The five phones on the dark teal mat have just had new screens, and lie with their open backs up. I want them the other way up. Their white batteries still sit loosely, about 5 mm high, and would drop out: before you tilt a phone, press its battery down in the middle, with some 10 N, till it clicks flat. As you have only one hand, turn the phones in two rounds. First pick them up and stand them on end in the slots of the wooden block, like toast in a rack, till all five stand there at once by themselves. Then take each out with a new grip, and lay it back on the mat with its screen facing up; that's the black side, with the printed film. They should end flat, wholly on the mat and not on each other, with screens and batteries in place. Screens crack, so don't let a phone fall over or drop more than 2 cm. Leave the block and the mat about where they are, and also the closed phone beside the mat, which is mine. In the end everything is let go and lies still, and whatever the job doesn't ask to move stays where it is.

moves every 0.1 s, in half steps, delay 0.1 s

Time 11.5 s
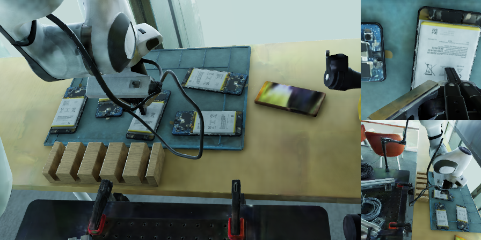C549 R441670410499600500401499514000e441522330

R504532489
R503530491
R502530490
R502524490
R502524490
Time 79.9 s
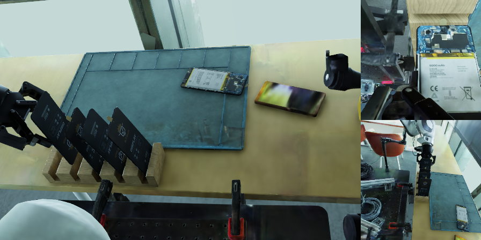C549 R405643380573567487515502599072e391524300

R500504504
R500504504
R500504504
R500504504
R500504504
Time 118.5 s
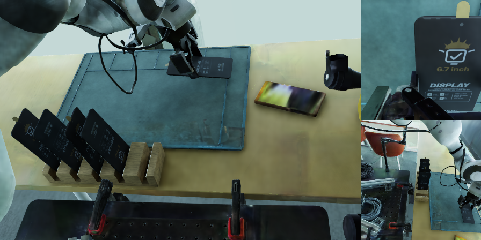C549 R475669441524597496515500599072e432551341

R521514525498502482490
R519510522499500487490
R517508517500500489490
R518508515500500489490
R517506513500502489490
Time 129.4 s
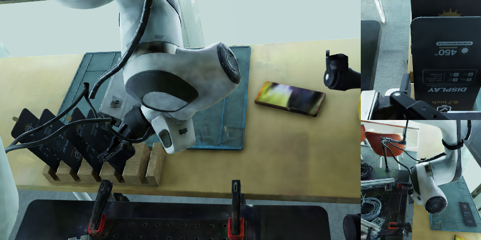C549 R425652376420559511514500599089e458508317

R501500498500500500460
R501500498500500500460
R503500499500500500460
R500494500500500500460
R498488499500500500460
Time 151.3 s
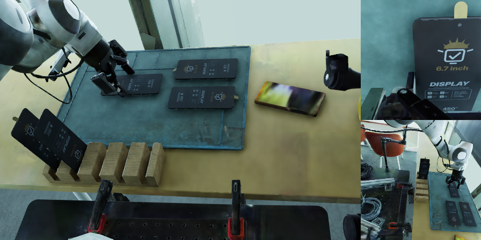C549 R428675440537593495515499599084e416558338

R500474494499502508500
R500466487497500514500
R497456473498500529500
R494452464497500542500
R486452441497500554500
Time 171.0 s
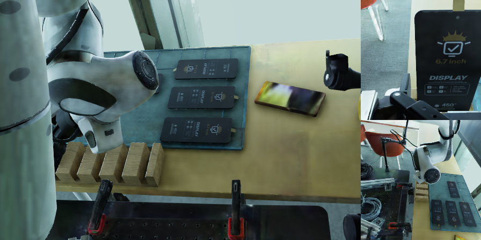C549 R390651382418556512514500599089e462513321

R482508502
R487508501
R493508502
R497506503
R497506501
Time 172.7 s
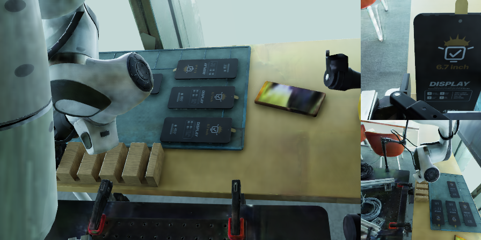C549 R387652382418556512514500599089e461514322

R500498500499500502460
R500496500499500502460
R498496499499500502460
R496490500499500502460
R494482500499500502460
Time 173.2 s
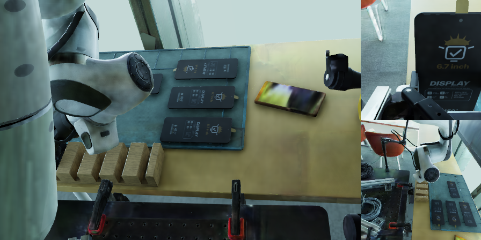C549 R387652382418556512514500599072e461514322

R489462500499500502460
R482440502
R482422504498500493490
R480408503497502486490
R491416501493500472490
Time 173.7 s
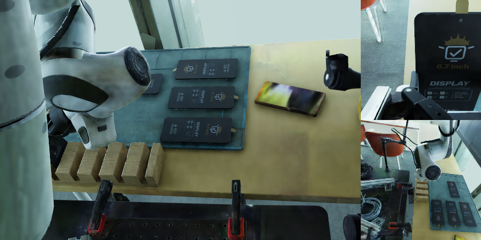C549 R386648385418556513515499599072e459511320

R507434498490500458490
R531460503488500446490
R547478511488500440490
R566498523489502438490
R578512536489504438490
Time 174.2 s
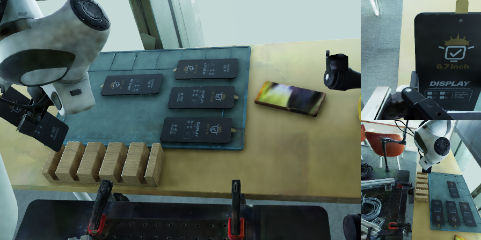C549 R388640388434575509513499599072e450503312

R582524548492504441490
R582532556492506446490
R561526548494506459490
R558536550496506460490
R559546554494504459490
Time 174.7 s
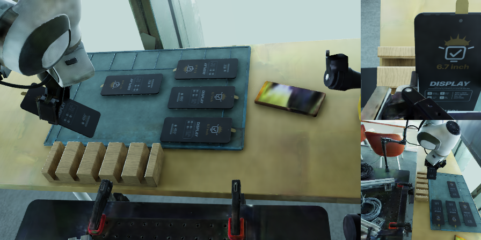C549 R401644395463593505514500599072e443503312

R552546549495504462490
R553552552493502461490
R555558553492502459490
R551552547492502463490
R550560549492502459490
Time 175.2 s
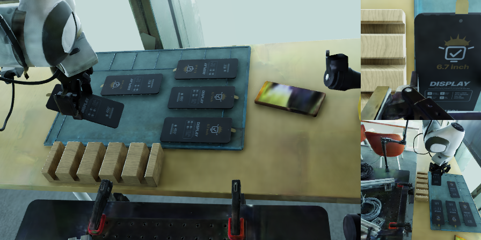C549 R411652403486599503514499599072e436509317

R553566547492502454490
R544558542493502461490
R539562538494502459490
R536560535493502461490
R538556531493502461490
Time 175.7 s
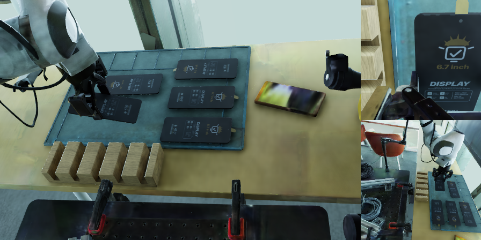C549 R419662409508600499514500599072e427518324

R531552526496502466490
R526546522496502471490
R523540517498502476490
R522532515497502480490
R521524512497502484490
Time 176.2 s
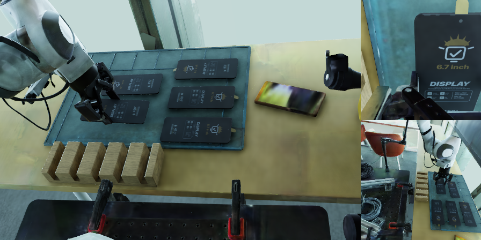C549 R421670412524597497514500599072e419528327

R520520510499502487490
R519520507498502489490
R518520504500502489490
R516518502499502491490
R515516501499502491490
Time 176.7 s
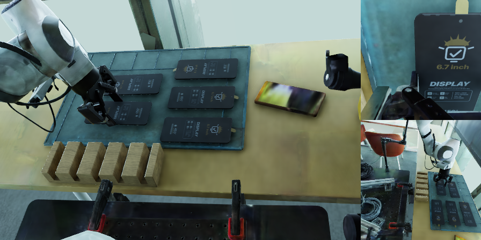C549 R422673414527596496515500599072e417532329

R515512501498502493490
R514508503498502493490
R515504501498502493490
R515504501498502493490
R515504499498502493490
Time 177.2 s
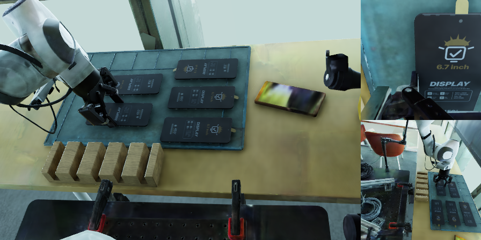C549 R422675414528596496515500599072e416533329

R513504499500502494490
R511504500
R508502501
R504502500
R502500501
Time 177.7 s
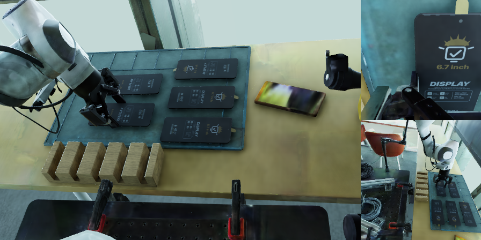C549 R424675414531595496515499599072e416534329

hold
hold
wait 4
R498500499499498502517
R498500499499498502517
R498494499499498502517
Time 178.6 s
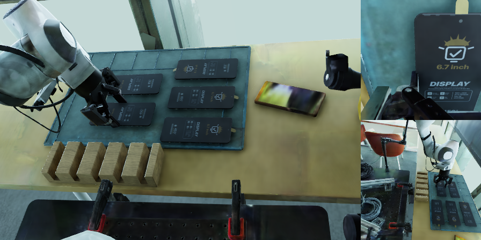C549 R424675414531595496516499599076e416534330

R498488499497498501509
R497470497
R498452495
R503422493499498504500
R511398489499498508500
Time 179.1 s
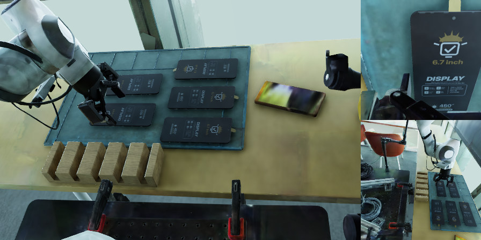C549 R424672415531595496516499599089e417532329

R522372482500498513500
R534354472500498517500
R539340463501498522500
R539334457499496525500
R535340451498496527500
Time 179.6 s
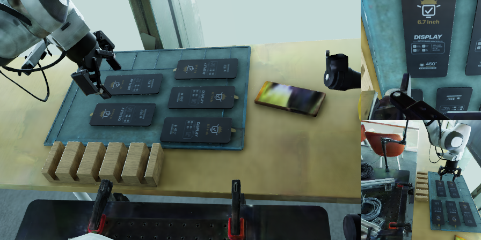C549 R428649418526597498516497599089e423518322

R530346449500498530500
R520376452498498527500
R512402456500498523500
R502444460497498518500
R494478466497498514500
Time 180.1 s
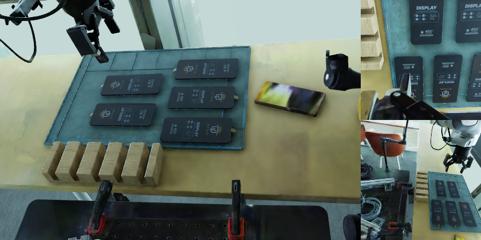C549 R435623415515599500516498599089e434504310

R490500471497498509500
R488510476497498509500
R489510479499498508500
R489504485500498506500
R493498491
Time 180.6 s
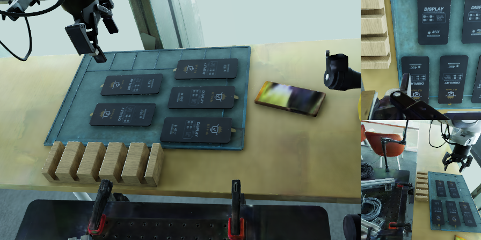C549 R435622412511599498516501599089e435501308

R496496499
R499496502
hold
hold
hold
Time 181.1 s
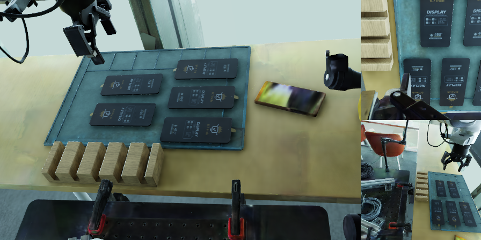C549 R434621411510600499516500599089e435501306

hold
hold
hold
hold
hold
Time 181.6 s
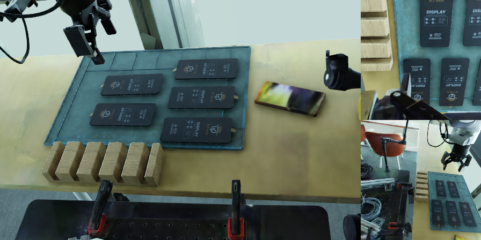C549 R434621411510600499516500599089e435501306

hold
hold
hold
hold
hold
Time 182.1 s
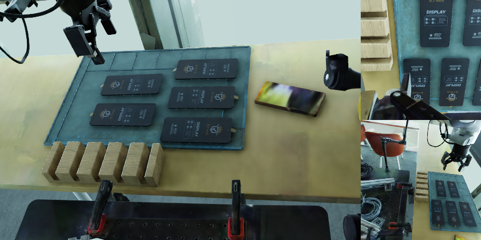C549 R434621411510600499516500599089e435501306

hold
hold
hold
hold
hold
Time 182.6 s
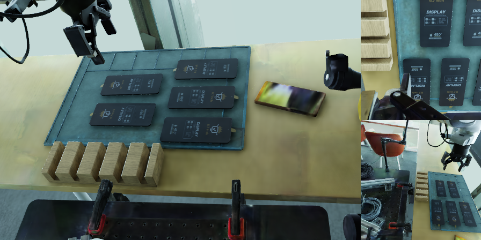C549 R434621411510600499516500599089e435501306

done
